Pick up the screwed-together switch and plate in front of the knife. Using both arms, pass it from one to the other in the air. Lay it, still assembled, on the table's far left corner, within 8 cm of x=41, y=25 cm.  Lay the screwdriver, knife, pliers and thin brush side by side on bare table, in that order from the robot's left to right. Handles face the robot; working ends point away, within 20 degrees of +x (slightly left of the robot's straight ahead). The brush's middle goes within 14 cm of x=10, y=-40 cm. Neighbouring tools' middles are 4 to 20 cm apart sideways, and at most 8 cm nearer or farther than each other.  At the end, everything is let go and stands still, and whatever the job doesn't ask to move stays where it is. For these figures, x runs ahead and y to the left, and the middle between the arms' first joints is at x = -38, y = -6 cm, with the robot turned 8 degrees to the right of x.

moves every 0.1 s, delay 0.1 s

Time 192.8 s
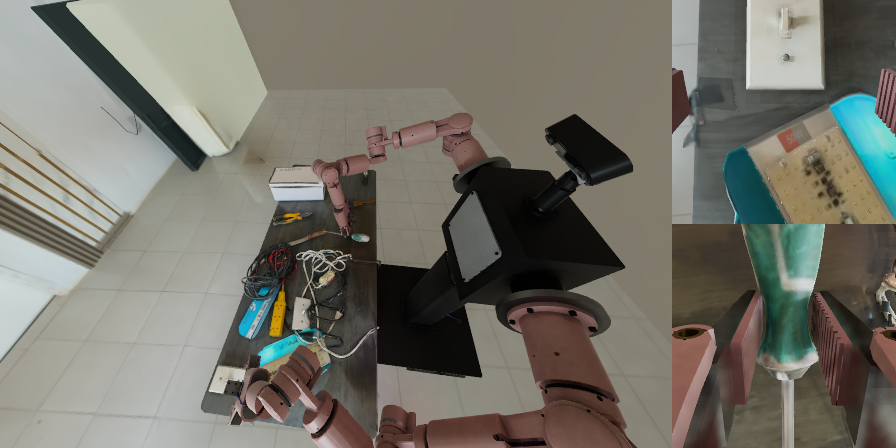C553 R519704378526596495486499401024e543631427 L433693244450586506511499599080e526649211

R510528500500483500490
R505534500500493500490
R503525501
R502515500
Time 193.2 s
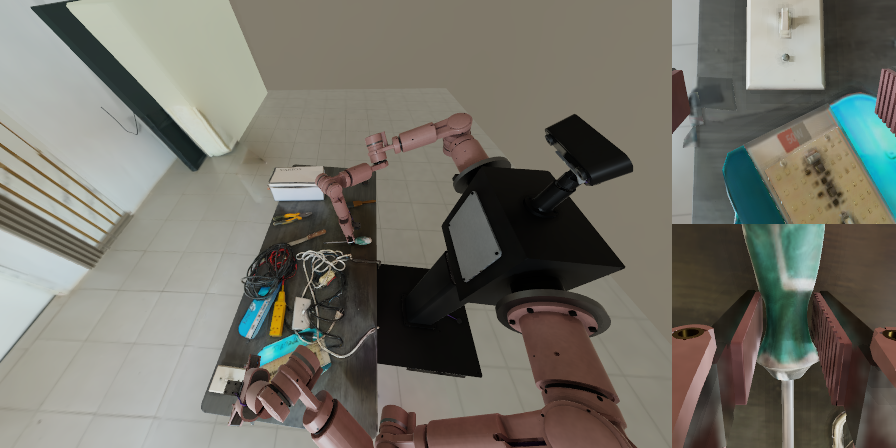C553 R522716379527596500502499400024e545635424 L433693244450586506511499599080e526649211

R500509500
R500505500
R500502500
hold
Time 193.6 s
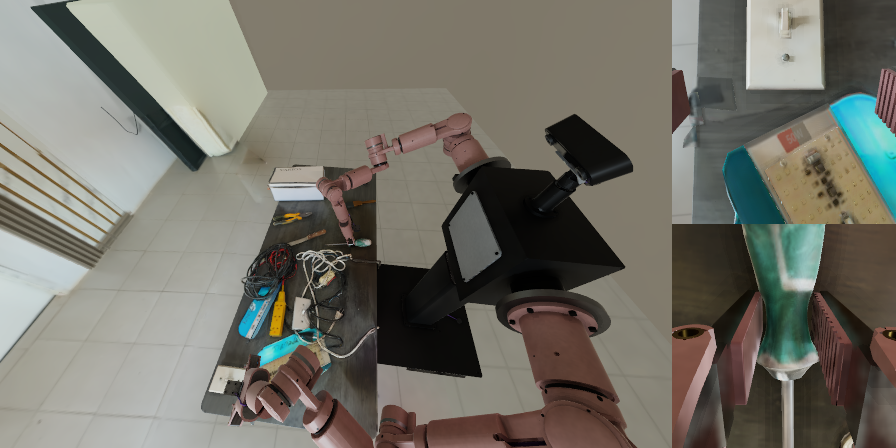C553 R522718378526596500502499400024e545636423 L433693244450586506511499599080e526649211

hold
hold
R500501500500500500514
R500500500500500500510
R500500500500500500507
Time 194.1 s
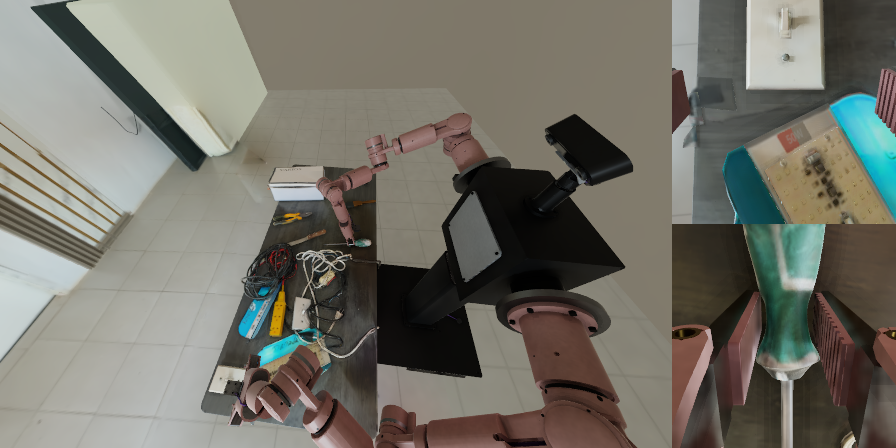C553 R522719378526597500502499400029e545636423 L433693244450586506511499599080e526649211

hold
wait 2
R500494500
R500488500
R499477502500502500500
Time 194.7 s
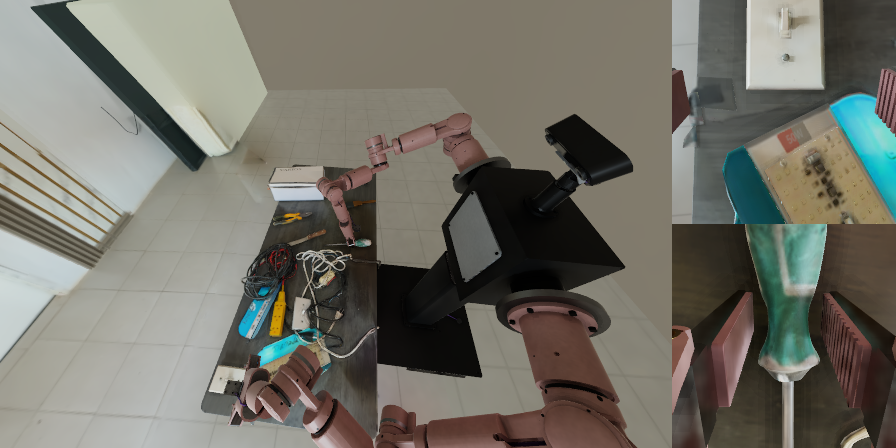C553 R522717378526596500503499400033e545636424 L433693244450586506511499599080e526649211

R499467503500505501500
R495473511500514503500
R491482520500522504500
R487492534501531505500
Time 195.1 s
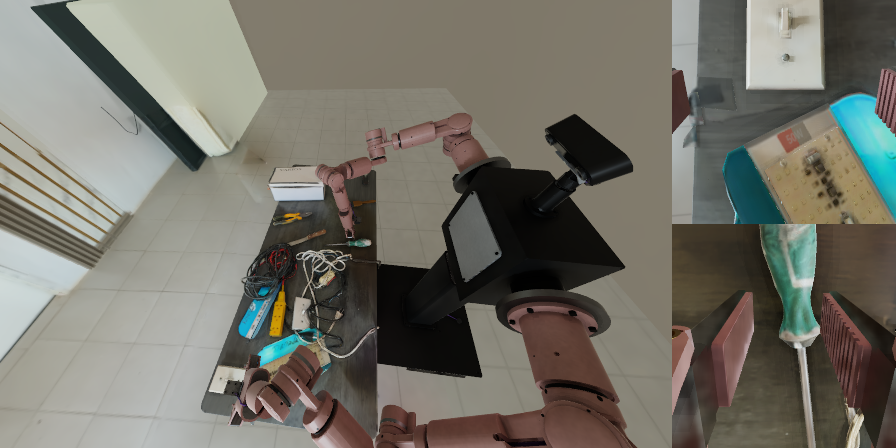C553 R520705383522597495482499402033e544634435 L433693244450586506511499599080e526649211

R484499544502538506500
R484501553504541506500
R484501558505542505500
R486501559505539504500e518509543
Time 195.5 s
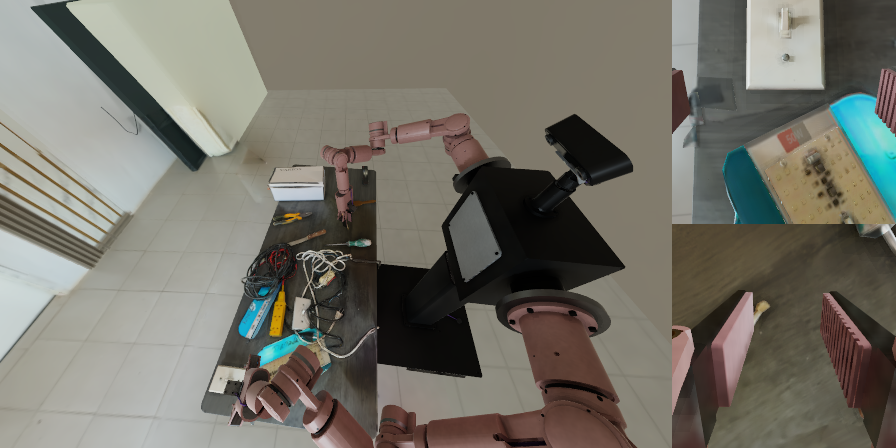C553 R514704401510599490432500426033e547637454 L433693244450586506511499599080e526649211

R489501559505537504500e518508537
R494502546504528502500
R497503534503519501500
R498506517502510501500
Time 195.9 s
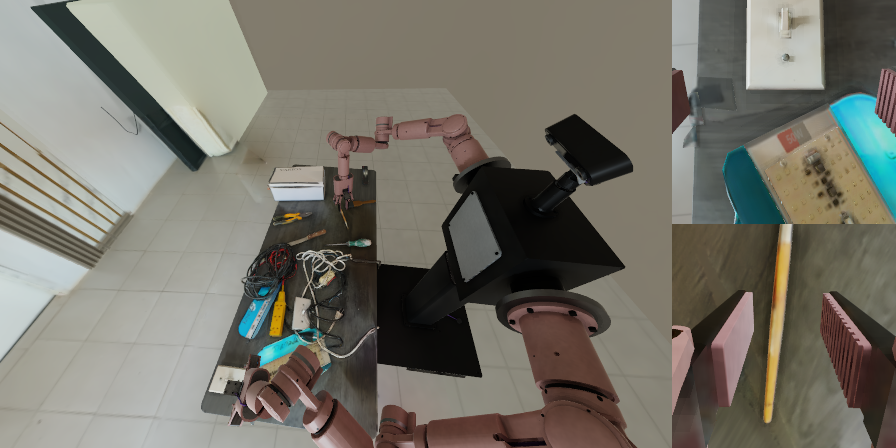C553 R510705424502600494404500470033e554640468 L433693244450586506511499599080e526649211

R500510506
R500506501
hold
hold
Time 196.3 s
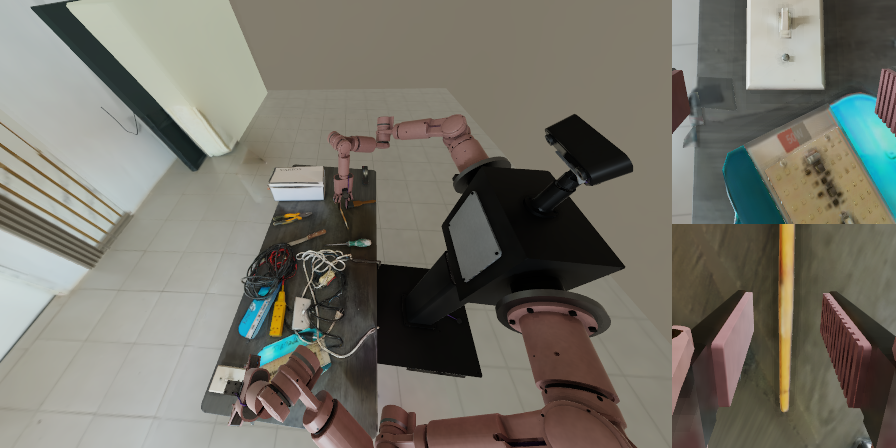C553 R510707426501600495404500472033e556641470 L433693244450586506511499599080e526649211

hold
R500508501500501500500
R500516501
R501518500499501500500
R501519500
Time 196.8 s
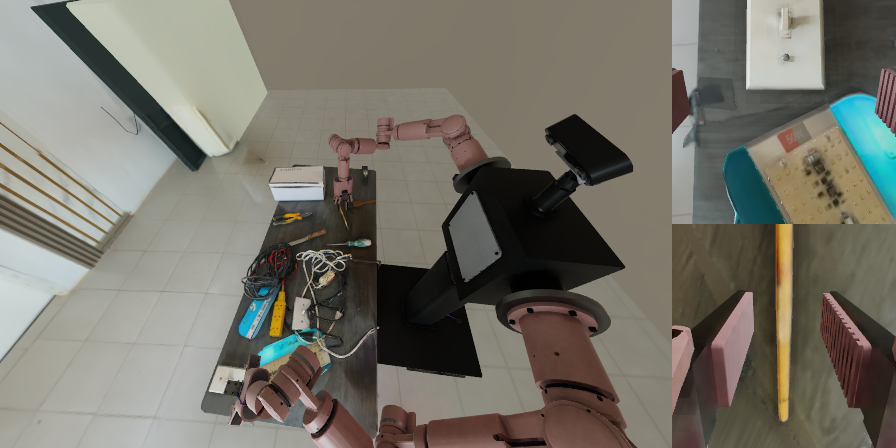C553 R509711426501600494404499473033e556642470 L433693244450586506511499599080e526649211

R501518501
R501517500
R501514500
R501510500
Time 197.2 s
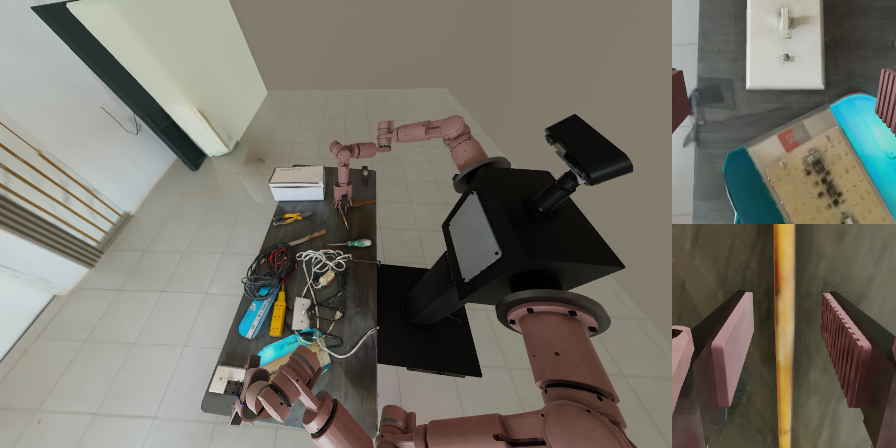C553 R509719426501600494403499474033e558646470 L433693244450586506511499599080e526649211

R500505500
hold
hold
hold
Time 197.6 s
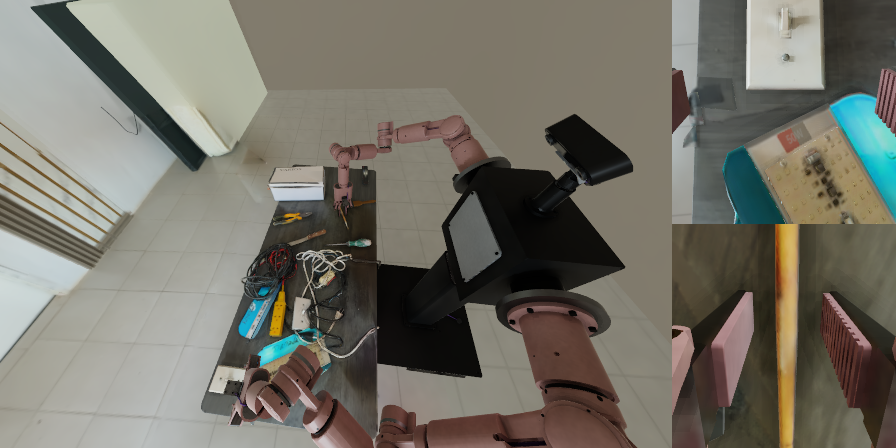C553 R509721426501600494403499474033e559647470 L433693244450586506511499599080e526649211

R500500500500501500467
R500500500500501500467
R500500500500500500480
R501501500500500499491
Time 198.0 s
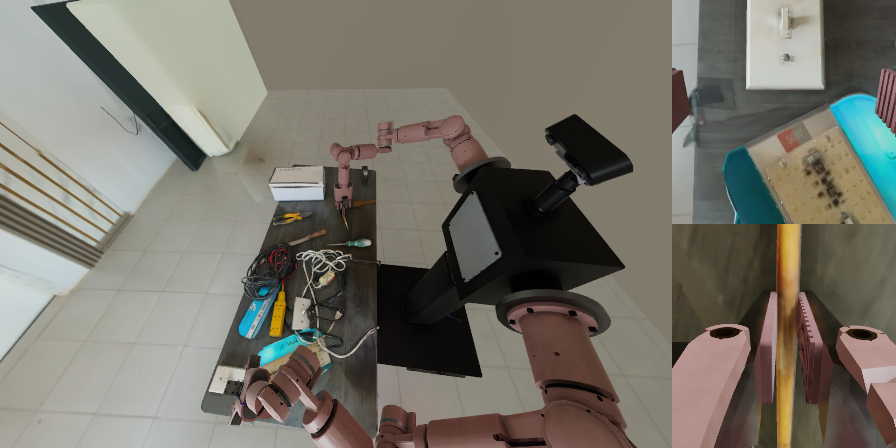C553 R510721426501600494403499474010e559647470 L433693244450586506511499599080e526649211

R501499500500500500491
R500500500500500500491
R500491500
R500481500
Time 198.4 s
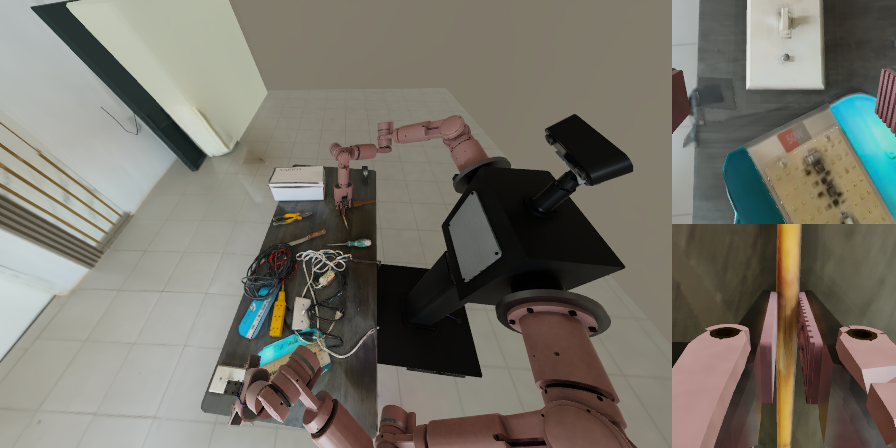C553 R510720426502600494403500474010e558646470 L433693244450586506511499599080e526649211

R499479500
R499480500
R499489500
R499497500
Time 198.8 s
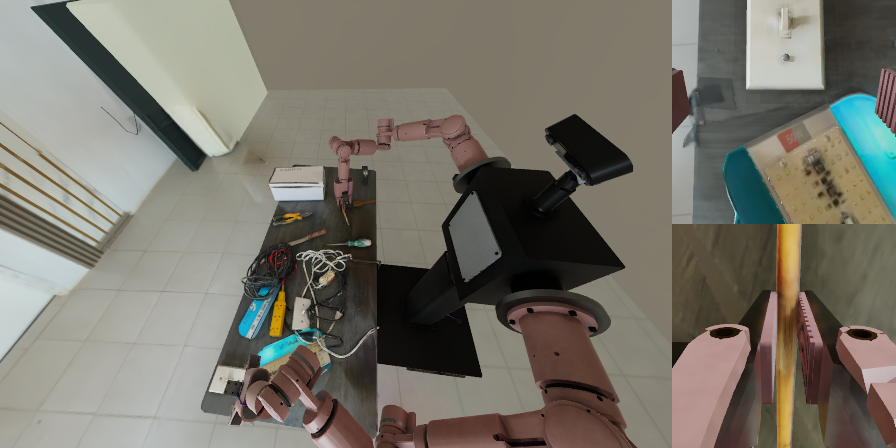C553 R510712426501600494403500474010e557643471 L433693244450586506511499599080e526649211

hold
hold
R500496500500505500491
R500492500500510500491
R498490500500519500491
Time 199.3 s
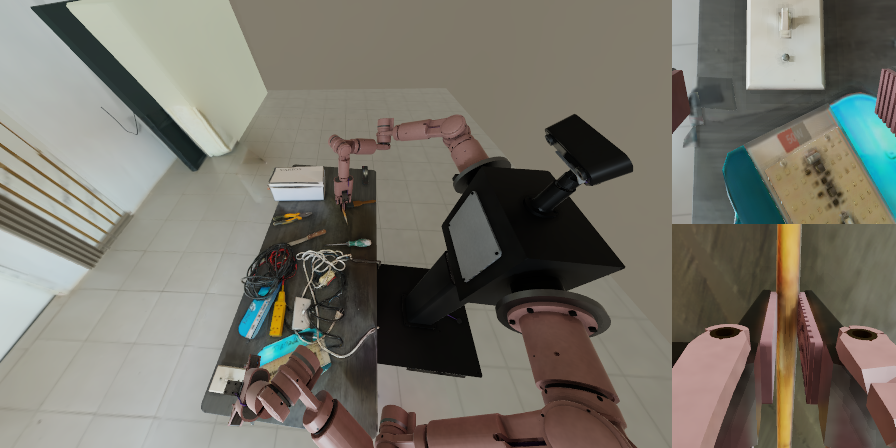C553 R510710426501600494402500482010e557643471 L433693244450586506511499599080e526649211

R497489500500527500491
R497494500500534501491
R497499500500540501491
R498501500500541500491
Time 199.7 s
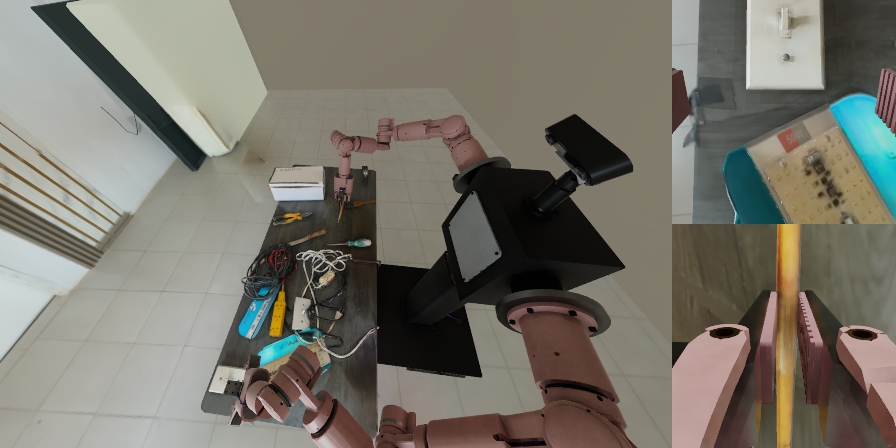C553 R508707426497600494406499535010e557644470 L433693244450586506511499599080e526649211

R498500499500542500491
R498500499500542500491
R497500499500541500491e500515485
R497500499500539500491e500515484
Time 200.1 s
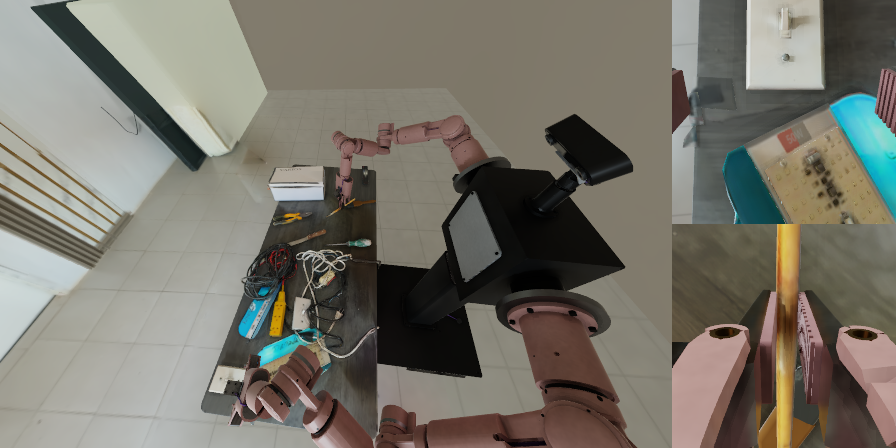C553 R507707427495600497449499586010e557648466 L433693244450586506511499599080e526649211

R498501498499538500491
R499508498500529500491
R499515499500521500491
R500522499500512500491
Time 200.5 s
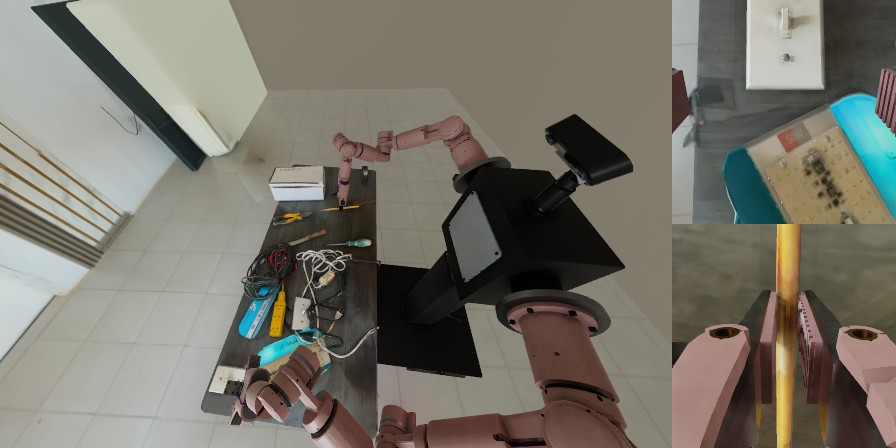C553 R507709426494600500490500599010e558653462 L433693244450586506511499599080e526649211

R500527499500504500491
R501520500
R502513500
R500508500
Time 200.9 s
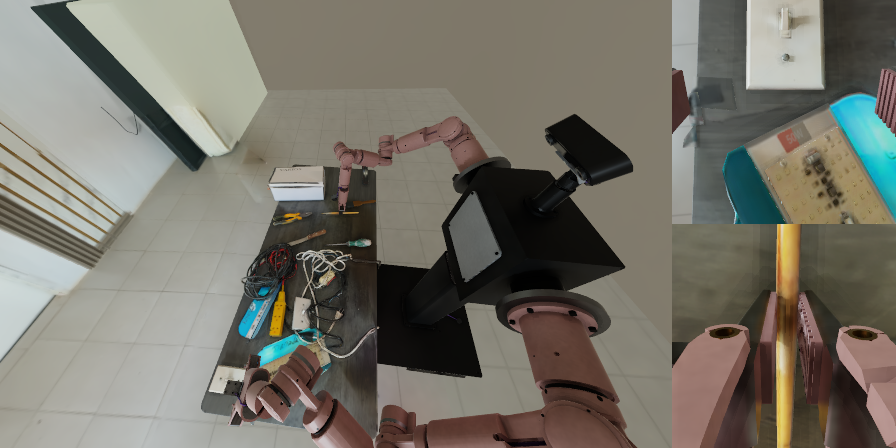C553 R506719426494600500498500600010e560658461 L433693244450586506511499599080e526649211

R500505500
R500502500
hold
hold
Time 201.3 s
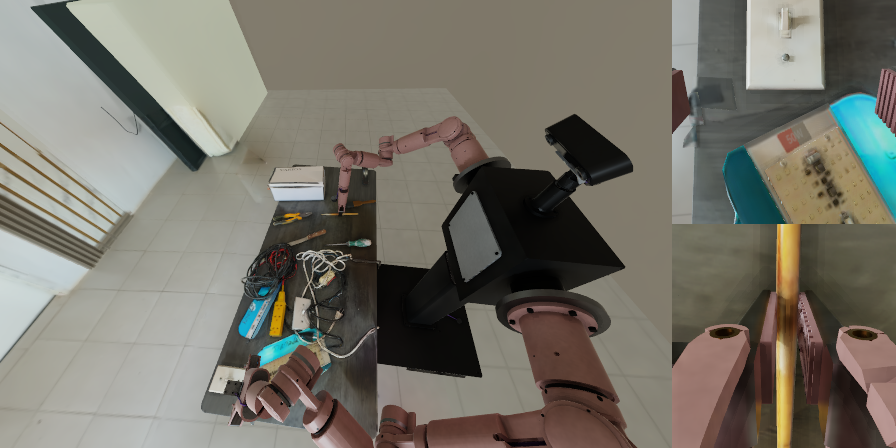C553 R506720426494600500498500600010e561658460 L433693244450586506511499599080e526649211

hold
R500500500500500500527
R500500500500500500527
R500500500500500500521
R500500500500500500505
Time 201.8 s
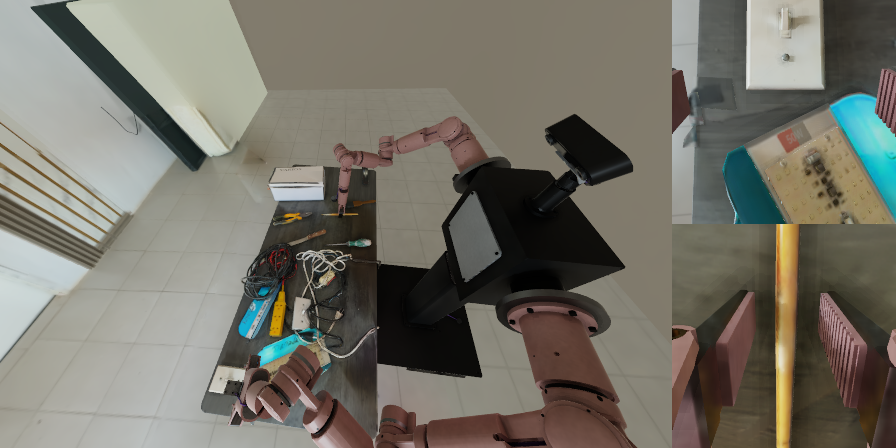C553 R506720426494600500498500600035e561658460 L433693244450586506511499599080e526649211

hold
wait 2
R500494500
R500487500
R499474500500503500500
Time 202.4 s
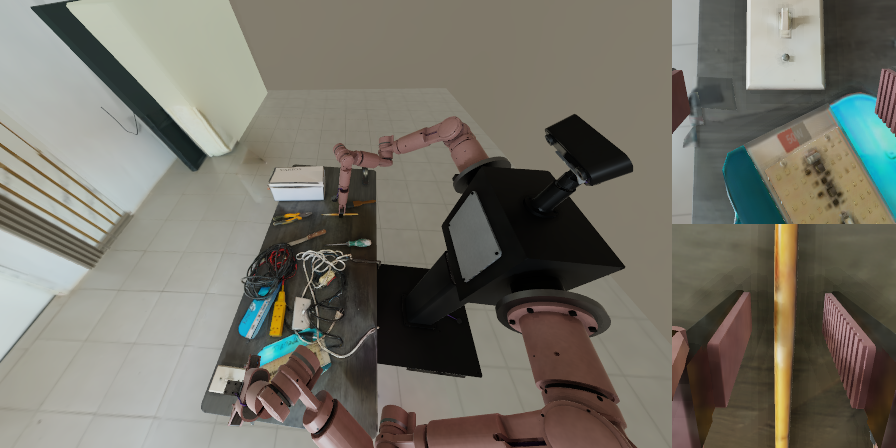C553 R507718426494600500497500600035e560657460 L433693244450586506511499599080e526649211

R498463501500506499500
R496469501500515498500
R494477501499525497500
R493488498498534496500
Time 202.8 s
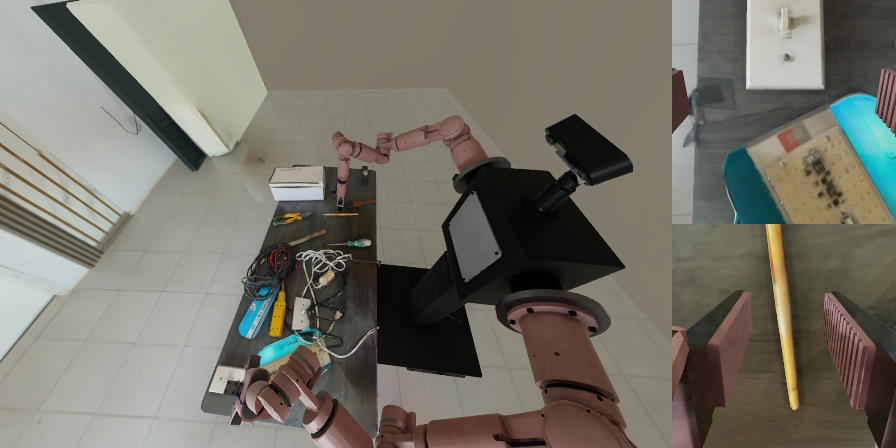C553 R506705427498600501521500598035e555652456 L433693244450586506511499599080e526649211

R490496495498542495500
R488499490496543494500
R485499486495543495500
R481500484494544496500
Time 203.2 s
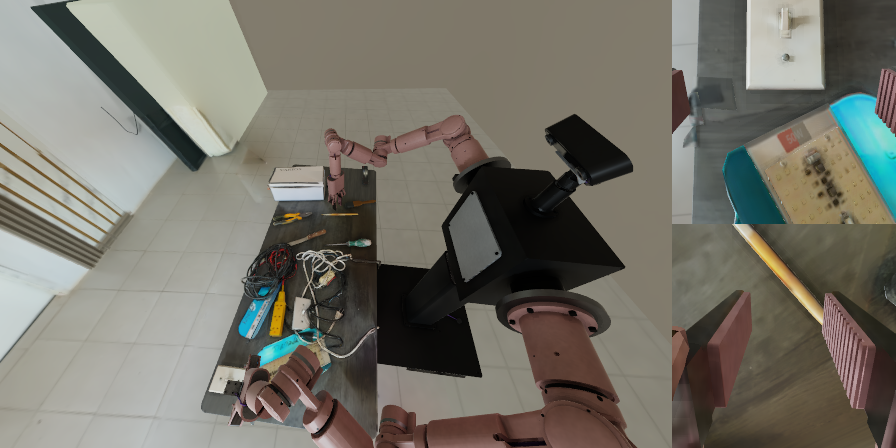C553 R501704424506600494578499562035e550649448 L433693244450586506511499599080e526649211

R476500483494544497500
R470499484493543498500
R466499484493543500500
R461500488493543501500
